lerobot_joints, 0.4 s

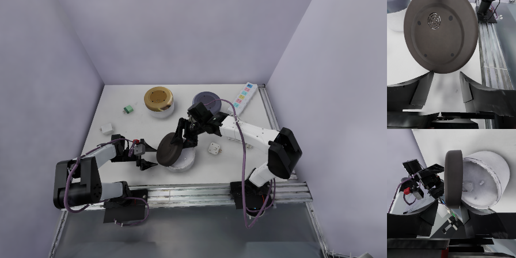R joints 45 89 66 -28 -27 63, 199 41 168, 8 71 -70, -12 -69 -72, 61. L joints 5 78 27 -40 74 91, 177 164 71, 8 -96 -26, -100 -8 0, 71. Camera -135 6 857, 51 -5 -86, -8 -100 2
{"right_j1.pos": 44.9, "right_j2.pos": 89.2, "right_j3.pos": 65.9, "right_j4.pos": -28.0, "right_j5.pos": -27.0, "right_j6.pos": 63.4, "right_grip.pos": 70, "left_j1.pos": 4.9, "left_j2.pos": 78.0, "left_j3.pos": 26.9, "left_j4.pos": -39.8, "left_j5.pos": 74.2, "left_j6.pos": 90.9, "left_grip.pos": 82}

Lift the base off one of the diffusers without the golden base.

{"right_j1.pos": 45.1, "right_j2.pos": 90.1, "right_j3.pos": 64.2, "right_j4.pos": -25.5, "right_j5.pos": -26.8, "right_j6.pos": 63.9, "right_grip.pos": 68, "left_j1.pos": 4.9, "left_j2.pos": 78.0, "left_j3.pos": 26.9, "left_j4.pos": -39.8, "left_j5.pos": 74.2, "left_j6.pos": 90.9, "left_grip.pos": 82}
